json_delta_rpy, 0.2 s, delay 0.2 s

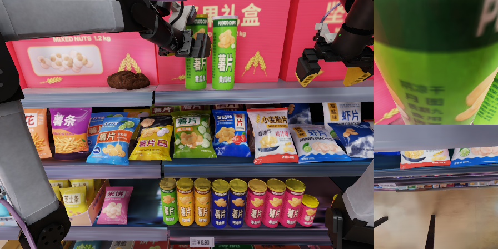R 270 -330 318, 47 -2 -88, -3 -100 0, 93. L 397 4 390, 82 -47 -33, -50 -86 -1, 92. Camera -238 -4 427, 92 4 -40, 3 -100 -3

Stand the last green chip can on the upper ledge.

{"left": {"position": {"x": -40.5, "y": 28.3, "z": -13.3}, "rotation": {"roll": 0.8, "pitch": 1.0, "yaw": -0.4}, "grip": 1.00}}
